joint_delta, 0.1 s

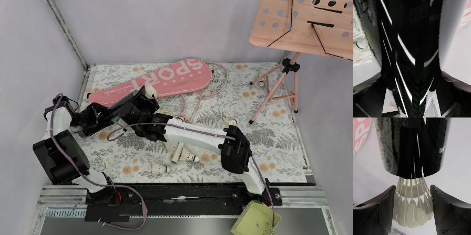R joints 68 122 110 -22 51 -96, 338 140 272, 92 21 -35, 16 60 79, 49. L joints 29 88 61 -53 38 -81, 312 330 136, 42 -47 -77, 90 35 27, 66. Camera -175 -1 955, 51 3 -86, 1 -100 -3

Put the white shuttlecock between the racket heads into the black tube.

R505540527519511503480 L500500500500500500459
